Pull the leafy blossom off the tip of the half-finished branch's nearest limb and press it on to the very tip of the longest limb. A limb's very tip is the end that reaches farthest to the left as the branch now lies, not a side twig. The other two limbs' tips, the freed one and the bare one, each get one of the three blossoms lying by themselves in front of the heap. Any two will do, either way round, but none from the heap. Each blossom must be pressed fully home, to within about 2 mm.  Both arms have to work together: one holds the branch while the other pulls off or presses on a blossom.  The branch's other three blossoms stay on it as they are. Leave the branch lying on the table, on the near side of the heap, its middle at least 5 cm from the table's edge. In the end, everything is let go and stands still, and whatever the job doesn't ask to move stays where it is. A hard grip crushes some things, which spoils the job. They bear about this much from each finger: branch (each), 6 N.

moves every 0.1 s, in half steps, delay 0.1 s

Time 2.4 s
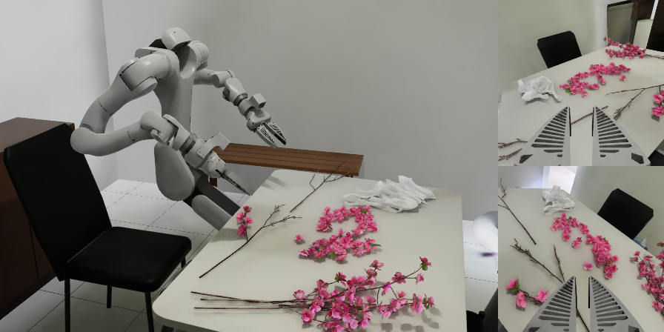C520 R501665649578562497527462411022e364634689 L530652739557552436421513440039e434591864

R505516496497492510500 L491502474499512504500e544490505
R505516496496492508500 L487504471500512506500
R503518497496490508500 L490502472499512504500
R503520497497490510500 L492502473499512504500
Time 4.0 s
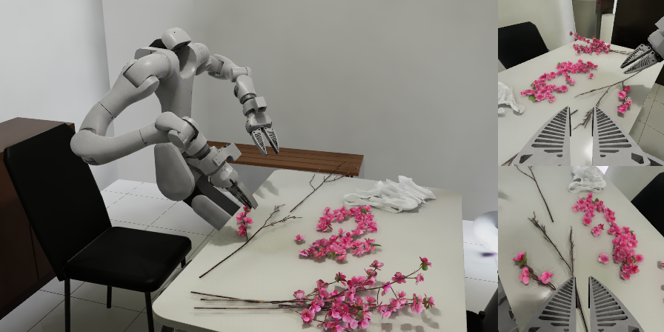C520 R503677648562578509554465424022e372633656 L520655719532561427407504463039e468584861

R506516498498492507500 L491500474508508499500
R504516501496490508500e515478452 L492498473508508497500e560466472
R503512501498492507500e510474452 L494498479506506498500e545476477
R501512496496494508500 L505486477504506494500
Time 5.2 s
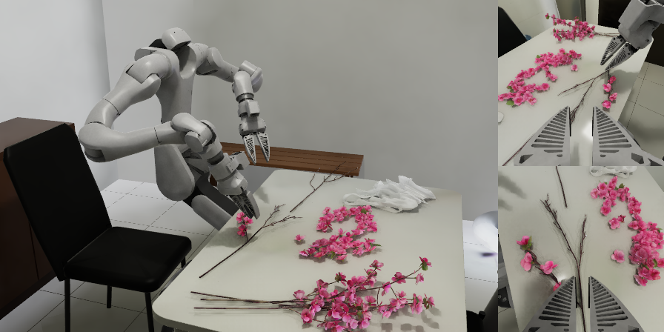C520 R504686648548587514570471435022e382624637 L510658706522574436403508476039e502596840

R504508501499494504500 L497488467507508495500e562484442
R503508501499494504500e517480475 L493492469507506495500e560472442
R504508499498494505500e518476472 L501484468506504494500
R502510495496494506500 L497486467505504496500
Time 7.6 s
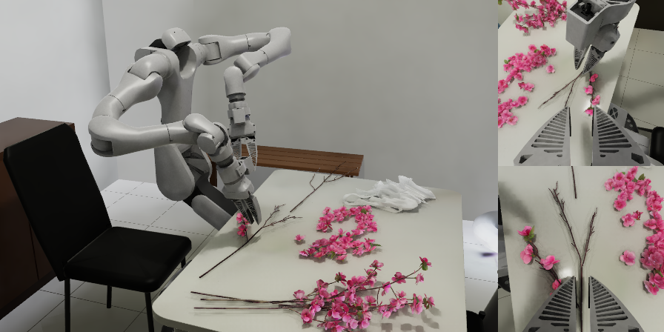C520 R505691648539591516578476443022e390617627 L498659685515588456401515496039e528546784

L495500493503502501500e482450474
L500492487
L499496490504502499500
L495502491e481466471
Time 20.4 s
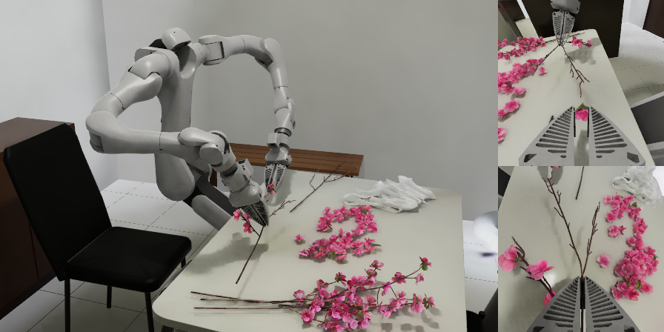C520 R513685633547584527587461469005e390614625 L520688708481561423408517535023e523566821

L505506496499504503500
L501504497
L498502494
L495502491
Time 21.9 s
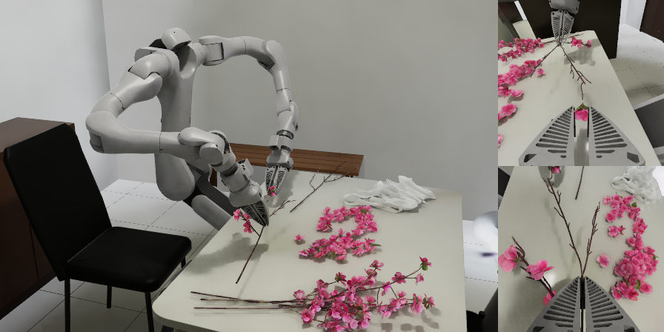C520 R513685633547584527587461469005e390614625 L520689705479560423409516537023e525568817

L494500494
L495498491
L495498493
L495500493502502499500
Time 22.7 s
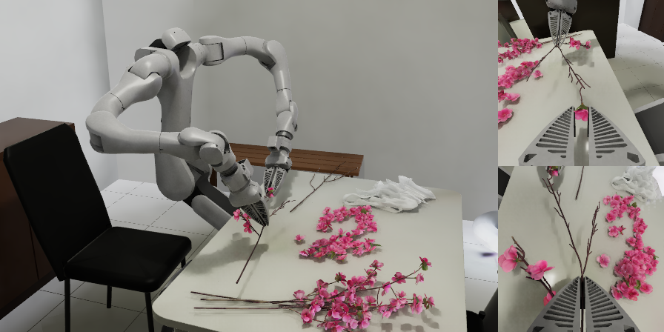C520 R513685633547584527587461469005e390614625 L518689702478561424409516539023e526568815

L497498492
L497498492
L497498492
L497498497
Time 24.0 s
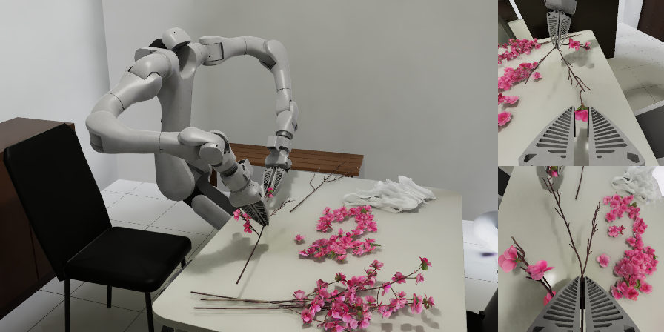C520 R513685633547584527587461469005e390614625 L518689700478561424409516539026e527567814

L500500500500500500508
hold
hold
hold
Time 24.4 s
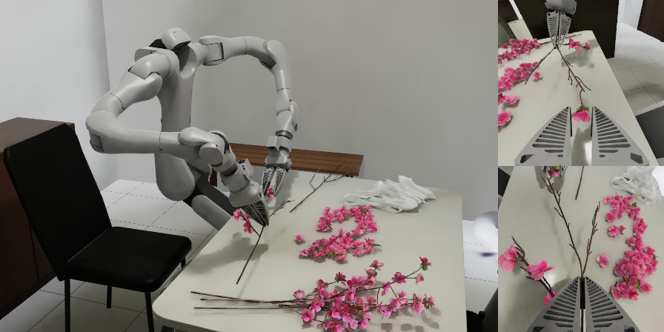C520 R513685633547584527587461469005e390614625 L518689700478561424409516539036e526567814

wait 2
L501498502
L504492511
L505486520
L509466514502498499500
L511450507
L515434488506494500488
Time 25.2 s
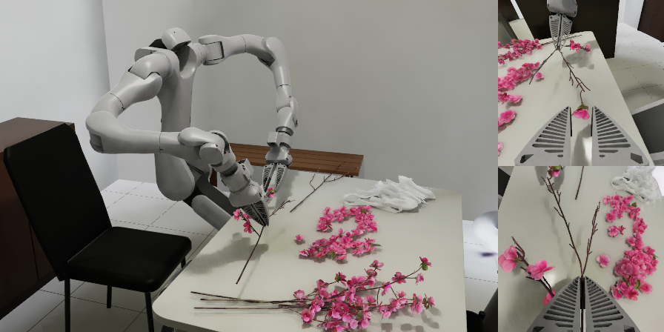C520 R513685633547584527587461469005e390614625 L519684703478562424409515539036e525563817

L517424475509490501488
L516410456511490500495e484440510
L518404443513490500500e489438498
L512416445513488502500
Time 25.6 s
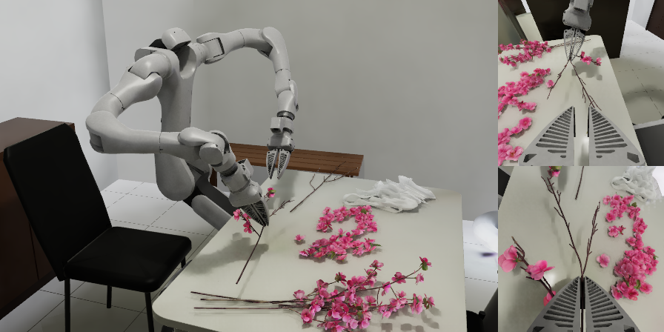C520 R513685633547584527587461469005e390614625 L522668696483566427406512533023e522552819

L515426446513490500500
L517456460510494499500
L518486474508496499500
L519500481508494499500
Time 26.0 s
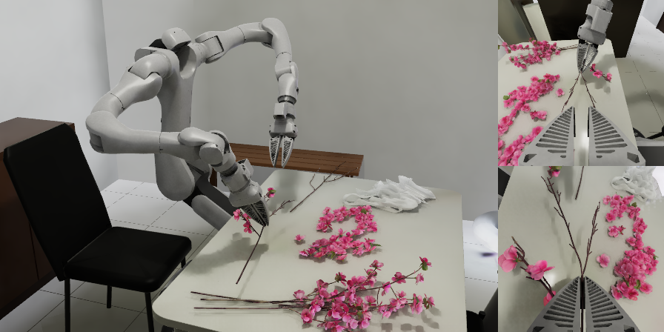C520 R513685633547584527587461469005e390614625 L525655686487571431404508527023e522542813

L520498478506494500500
L517498483506496500500e507498478
L519508487
L516522492505496502500
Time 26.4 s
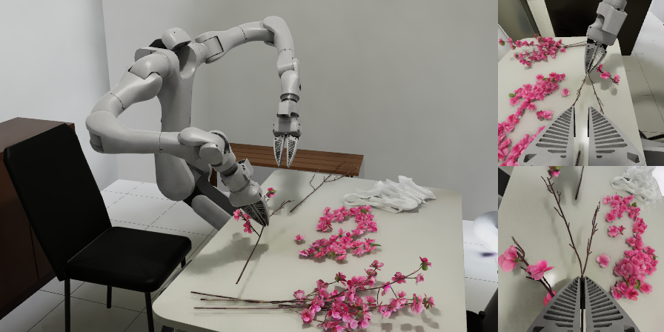C520 R513685633547584527587461469005e390614625 L530654682490573433403508523023e523540808

L517524489505496502500
L519522489504496501500
L519522489504496501500
L519520489504498501500
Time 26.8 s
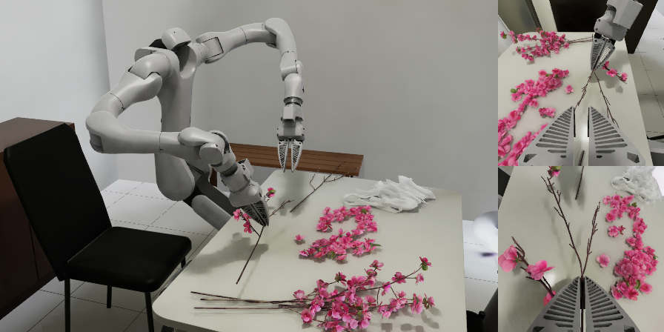C520 R513685633547584527587461469005e390614625 L534658680491575435402506521023e525541803

L516518490504498501500
L514520491504498501500
L516522490504496501500
L517524489
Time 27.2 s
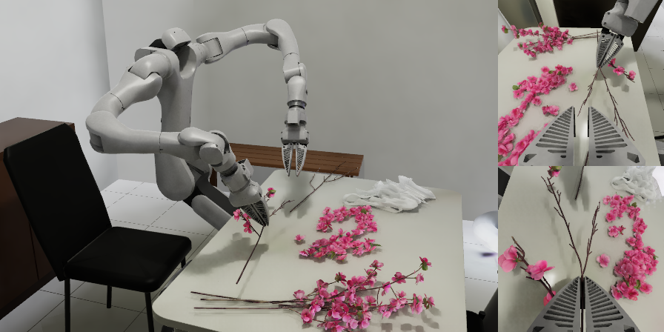C520 R513685633547584527587461469005e390614625 L538661678492577436402506519023e526542798

L518524491504498501500
L517522489505498502500
L516522490505496502500e508520482
L516524490e507524485
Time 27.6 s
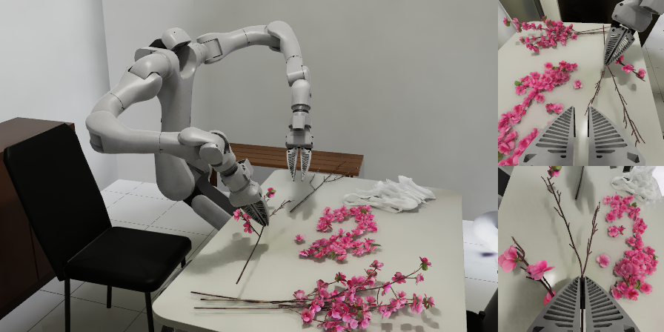C520 R513685633547584527587461469005e390614625 L542665675494578438401505516023e527544794

L515526495504498501500
L515524495504498501500
L516522490
L516524490503496503500
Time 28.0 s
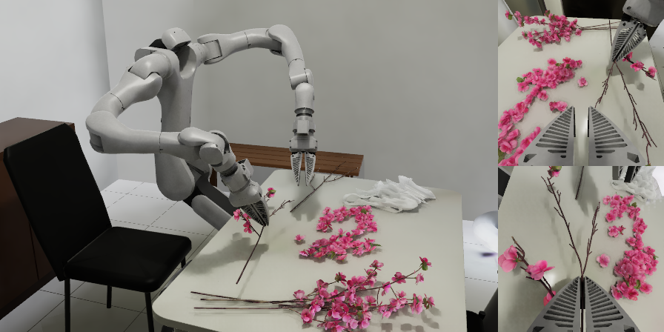C520 R513685633547584527587461469005e390614625 L546669674495580440401504514023e528547790

L517522488
L516522490504498501500
L516522490504498501500
L515522488504498501500
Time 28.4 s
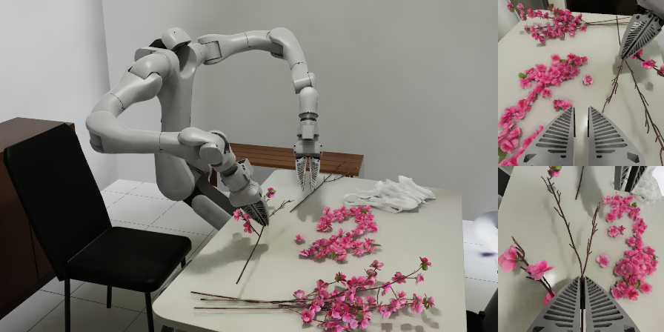C520 R513685633547584527587461469005e390614625 L550673672496581441401504512023e529550786

L514522491504496501500
L511520490
L516522490503498503500
L516522490503498503500
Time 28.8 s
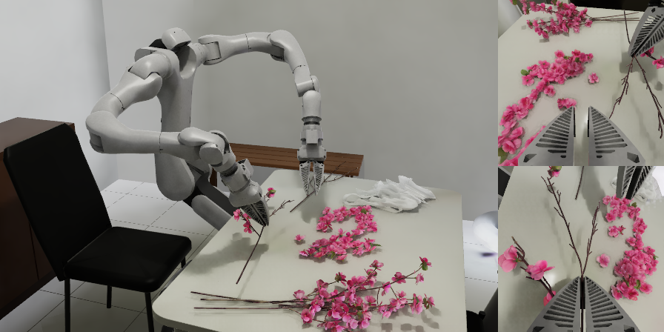C520 R513685633547584527587461469005e390614625 L554676670497582443401503510023e529552781

L517522489504496501500e501524480
L515524488
L514530493505498502500
L513526493505498502500
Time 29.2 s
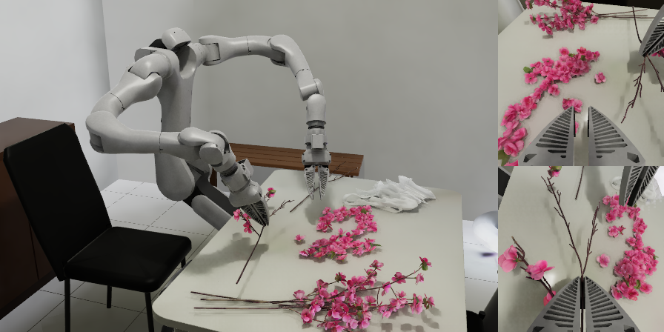C520 R513685633547584527587461469005e390614625 L558680668498583445400502507023e529556777

L512520492504498501500
L510518492
L510516492503498501500
L510516492
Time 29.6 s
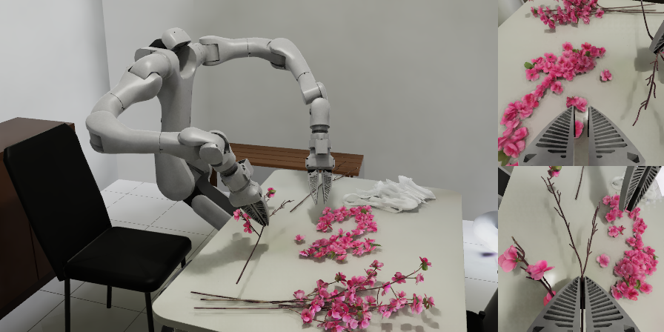C520 R513685633547584527587461469005e390614625 L562683666498585447400501505023e529559772

L506514494503498501500
L507514495
L504512494
L504512494502498499500
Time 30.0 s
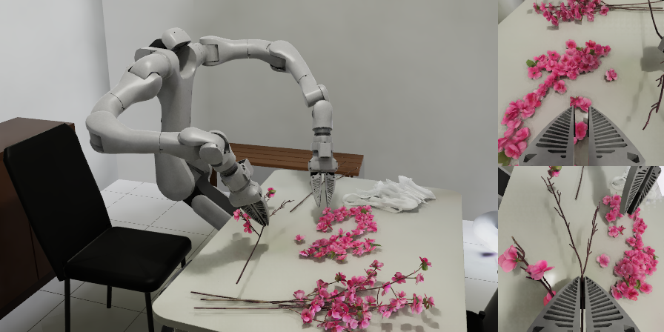C520 R513685633547584527587461469005e390614625 L564686665499585448400501504023e528561769

L504510494
L503508497
L503508497
L502510495503500501500
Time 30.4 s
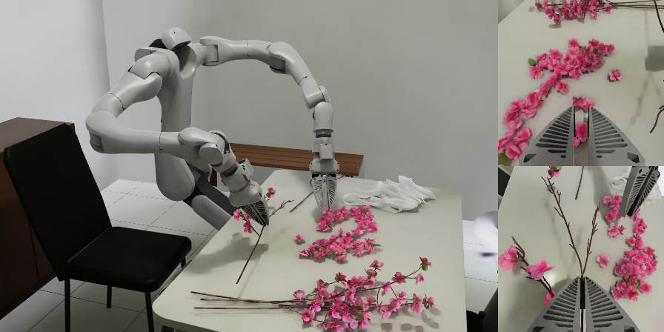C520 R513685633547584527587461469005e390614625 L565687665500586448400501503023e528562767

L502508495
L501508497
L504510499
L503510497503500501500
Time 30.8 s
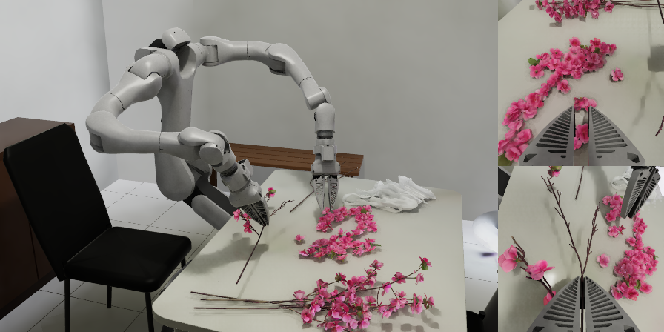C520 R513685633547584527587461469005e390614625 L567688664500586449400501502023e527563765

L503510497
L503510497e498512494
L504512499502498499500
L500512500
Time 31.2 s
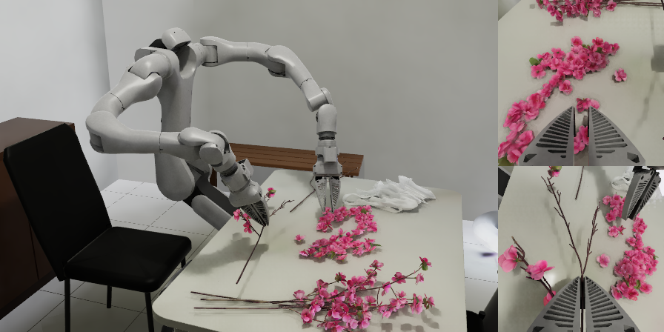C520 R513685633547584527587461469005e390614625 L568689663500586450400501502023e527565763

L498508501
L497502499
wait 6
L499508496
L499518490
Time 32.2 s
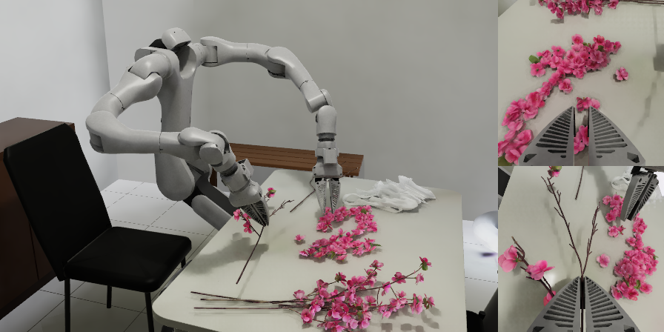C520 R513685633547584527587461469005e390614625 L568690663500587450400501501023e526566762

L497524486
L498524482
L497524480
L496520484
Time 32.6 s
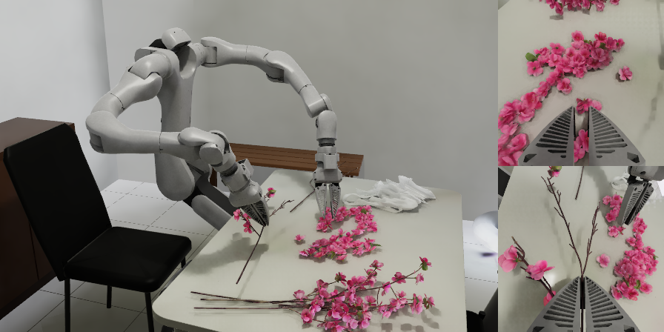C520 R513685633547584527587461469005e390614625 L568695661500587451400501501023e525570758

L496522484
L498524484
L496518489
L497512492
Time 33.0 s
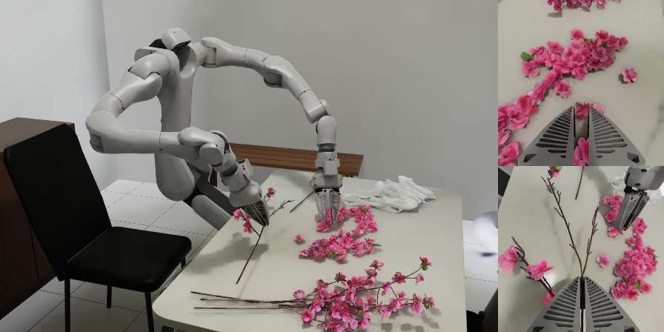C520 R513685633547584527587461469005e390614625 L568699658500587450400501501023e523574754

L500508494
L499506496
hold
L500502500500502500495
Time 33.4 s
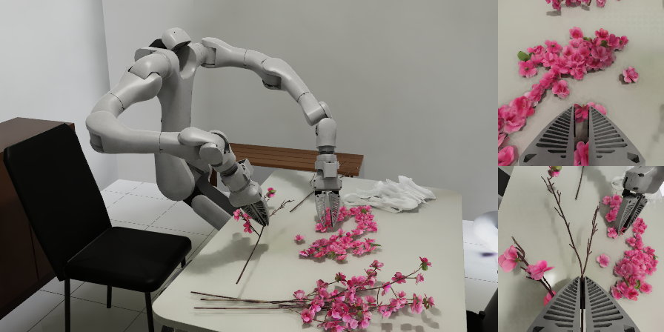C520 R513685633547584527587461469005e390614625 L568700657500587450400500501023e522575752

L500500500500502500495
L502500499499502498495
L502500499500500500495
L504500501500500500495
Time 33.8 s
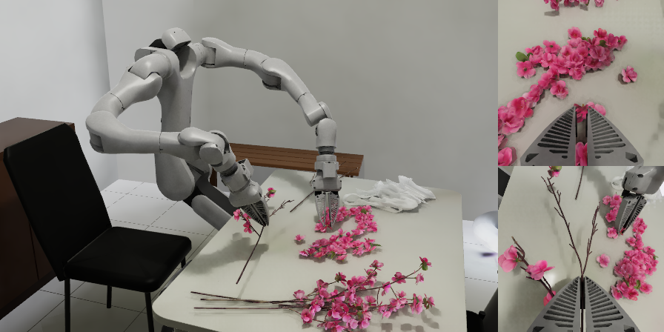C520 R513685633547584527587461469005e390614625 L567700657499587450400500502017e521575752

L500500500500500500495
L498500501500500500495
L500500500500500500495
L503498501500500500495
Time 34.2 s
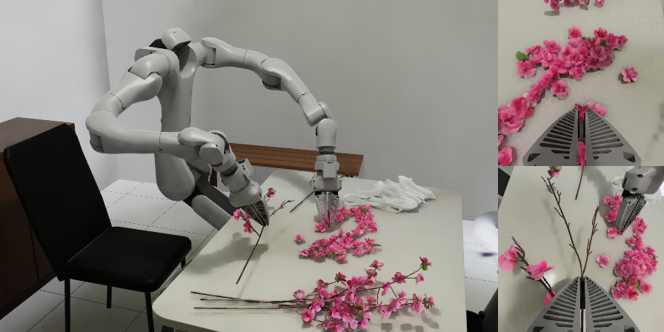C520 R513685633547584527587461469005e390614625 L567700657500587450400501502008e521575752

L500498500500500500495
L500494500500500500508
L501488502
L503474508497500499500
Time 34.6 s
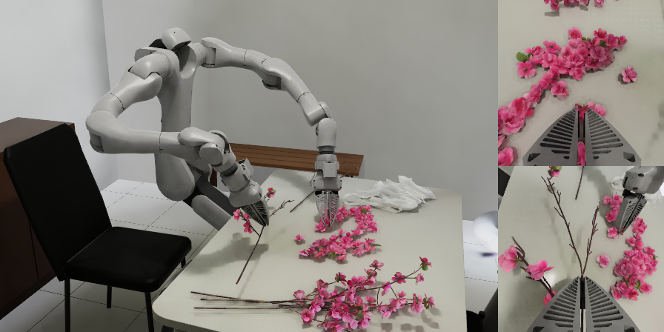C520 R513685633547584527587461469005e390614625 L567700657500587450400501502008e522575753

L504464511497502499500
L505450513494508496500
L505442513490514495500
L506444517484520491500e529476575
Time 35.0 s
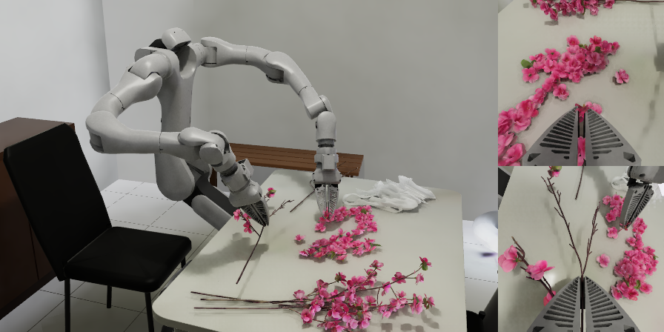C520 R513685633547584527587461469005e390614625 L567693659499585448400502506008e525569760

L503448520483524489500e526484580
L492466524484522491500
L489478523485518493500
L487486522485518493500
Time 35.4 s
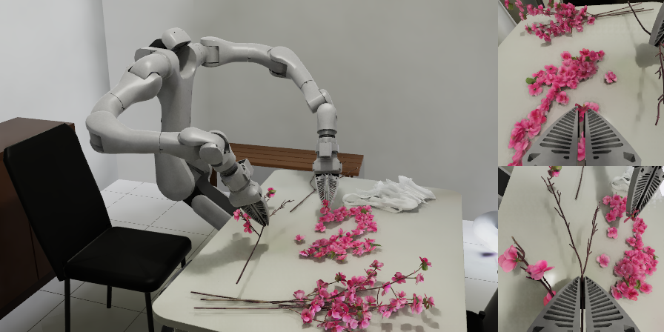C520 R513685633547584527587461469005e390614625 L566684662495579439403511522008e530567773

L486492520487516494500
L482500521490514495500
L478504523490514495500
L478504523490514495500
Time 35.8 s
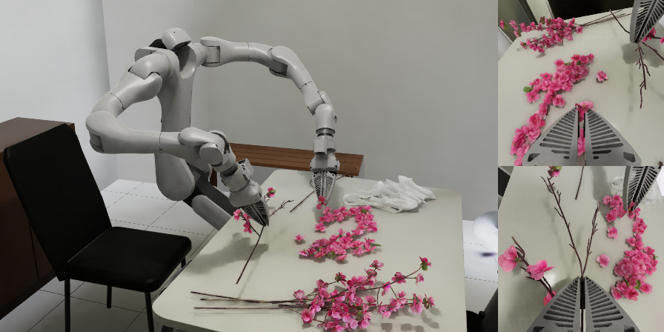C520 R513685633547584527587461469005e390614625 L563683666492574433407518531008e531568781

L478506523490512495500
L478508521490514495500
L478508523490514495500
L478508523490514495500
